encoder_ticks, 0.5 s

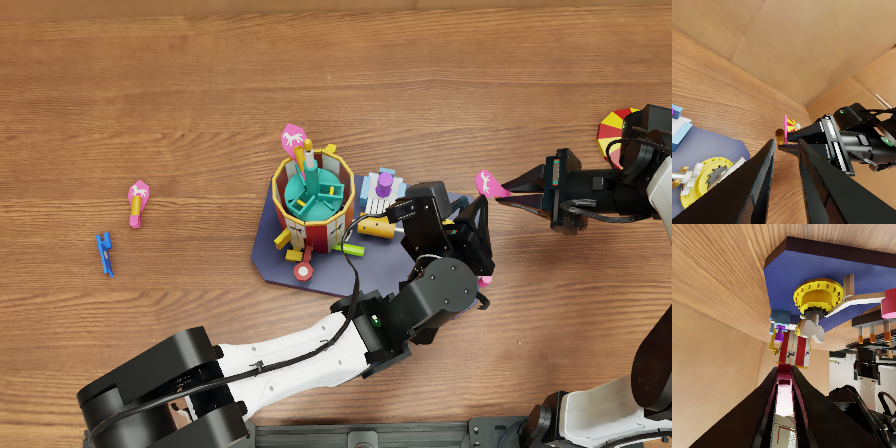R joints -16 97 68 -62 -55 79, 323 -202 159, 22 79 -58, -98 17 -14, 13. L joints -65 98 51 33 -34 -54, 289 -142 209, 84 -49 -21, -22 -68 70, 25. Camera 30 36 886, 33 -1 -94, -2 -100 0
1862,3155,2824,1343,1422,2944,13,1307,3162,2629,2419,1664,1438,25

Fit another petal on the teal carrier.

1864,3154,2824,1347,1421,2946,0,1317,3186,2657,2411,1670,1432,26
